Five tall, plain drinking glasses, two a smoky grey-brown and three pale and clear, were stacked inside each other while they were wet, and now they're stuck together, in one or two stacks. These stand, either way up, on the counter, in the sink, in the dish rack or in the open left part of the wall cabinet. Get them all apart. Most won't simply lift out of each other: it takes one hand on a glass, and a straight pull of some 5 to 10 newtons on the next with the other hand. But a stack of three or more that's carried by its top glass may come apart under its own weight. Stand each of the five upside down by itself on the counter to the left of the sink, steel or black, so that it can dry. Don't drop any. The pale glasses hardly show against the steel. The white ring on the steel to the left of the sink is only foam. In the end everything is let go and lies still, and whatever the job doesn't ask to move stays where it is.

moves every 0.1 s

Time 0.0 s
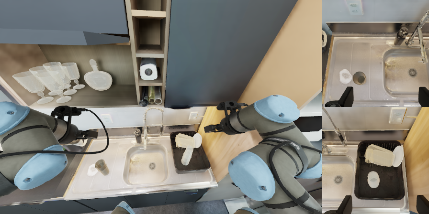C538 R573609341496587548600499509088 L414612328498588548600498508087

R490505505500497500500
R461517516499488500500
R420536527499475500500
R384554528498464499500
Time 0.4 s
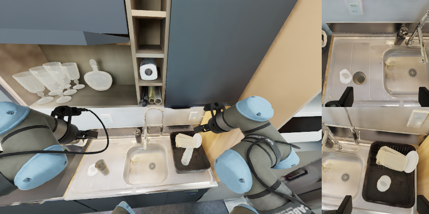C538 R561614345490588547598499522088 L414612328498588548600498508087

R363566515498457499500
R407545504498471499500
R409546490499472500500
R411547480499472501500
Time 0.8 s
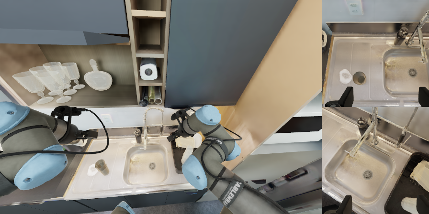C538 R518635348471588536577499564088 L414612328498588548600498508087

R395558470499466500500
R434538475499477500500
R470518487500489500500
R493505496
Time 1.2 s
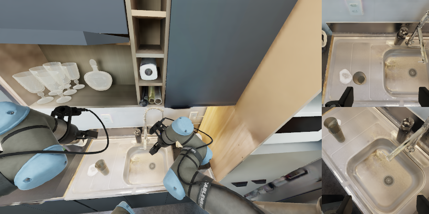C538 R495647340462589527558500582088 L414612328498588548600498508087

hold
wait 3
R497500501
R489500504501500501500
R477499510501499503500
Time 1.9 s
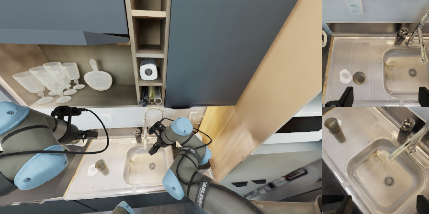C538 R494648340462589527557500582088 L414612328498588548600498508087

R465499515502498506500
R454500520501497508500
R445503522502496509500
R435505525502495510500
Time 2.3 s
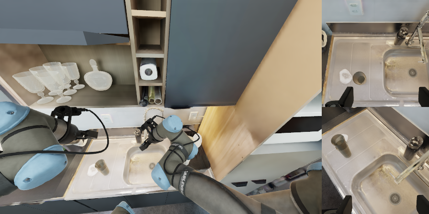C538 R476648348452583527554504584088 L414612328498588548600498508087

R428508526503494511500
R423513526503493512500
R420518525504493513500
R419524523504492514500
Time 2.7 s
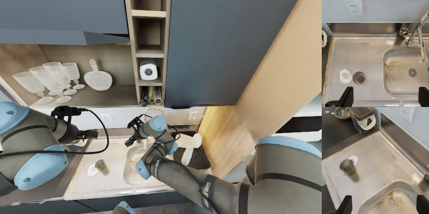C538 R453652356439575526547508588088 L414612328498588548600498508087

R419530520505492515500
R421537516505491515500
R425543510505491515500
R431548505505490514500
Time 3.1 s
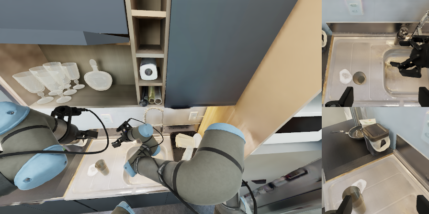C538 R421666362422559522534510594088 L414612328498588548600498508087

R438553499505490514500
R446557494505490514500
R455560489505490514500
R464562484505490513500
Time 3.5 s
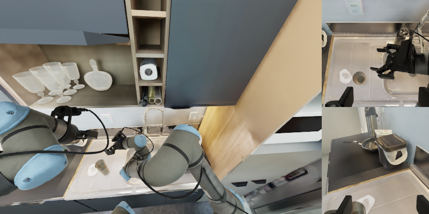C538 R402686359411542515520509598088 L414612328498588548600498508087

R473562480505491513500
R481561477505492512500
R489558475505492511500
R495554474504492509500
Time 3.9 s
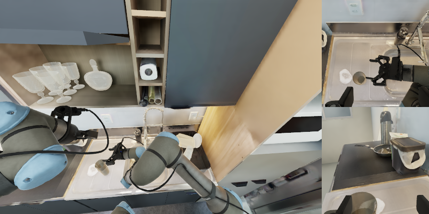C538 R396704352405529508510505599088 L414612328498588548600498508087

R500548474504493508500
R503542476503494507500
R504534480503496506500
R504526485502497505500
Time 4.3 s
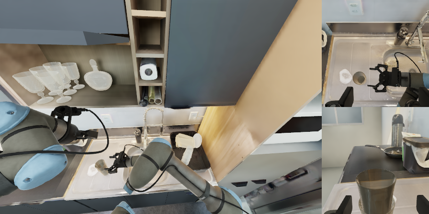C538 R397721343402519501502501600088 L414612328498588548600498508087

R503516490502498503500
R501508495
R500503499
hold
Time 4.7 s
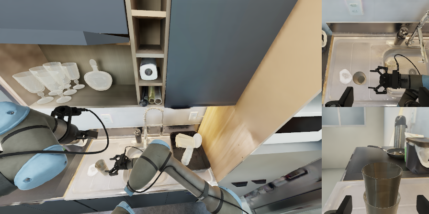C538 R398724342402517500500500600088 L414612328498588548600498508087

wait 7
R496500500
R491501500
R486502500
R485502499
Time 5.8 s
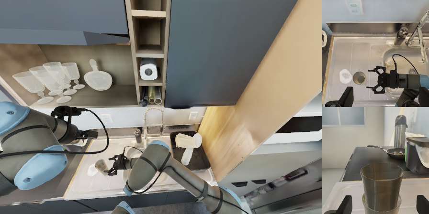C538 R394724342402517500500499600088 L414612328498588548600498508087

R484502499
R484502499
R484503500
R486502500
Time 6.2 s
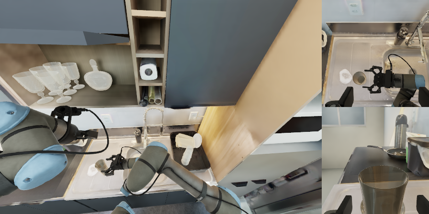C538 R389725342402517500500499600088 L414612328498588548600498508087

R490501499
R491501499
R491502499
R489502500
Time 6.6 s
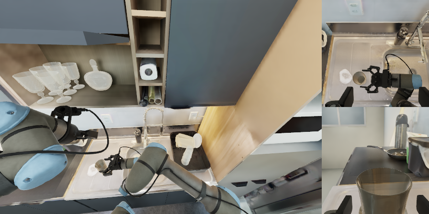C538 R386725342402517500500499600088 L414612328498588548600498508087

R493501499
R494501499
R494501499
R492501500
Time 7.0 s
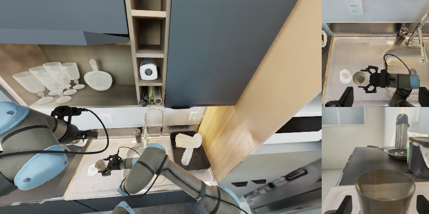C538 R383726342402517500500499600088 L414612328498588548600498508087

R494500500
R496500499499500500460
R498501499499500500460
R498501499500500500460
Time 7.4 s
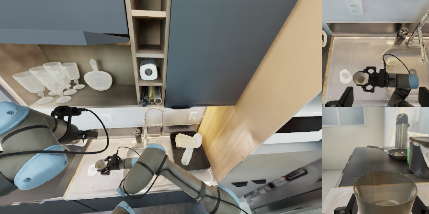C538 R382726342402517500500500600069 L414612328498588548600498508087

R499500500500500500460
R499500499500500500460
R500500500500500500460
R500497500500500500460
